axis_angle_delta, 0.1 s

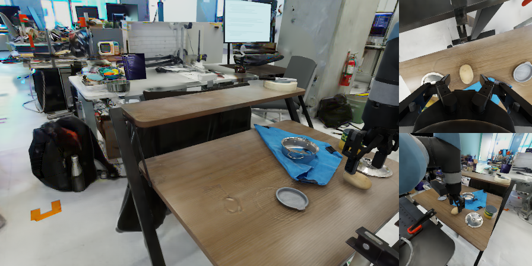R 480 -134 53, 0 -1 -100, 19 98 -1, 76. Camera 275 434 340, 77 -47 -43, -50 -86 4

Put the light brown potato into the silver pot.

position: 0.2 0.4 0.0; gripper: 7.6
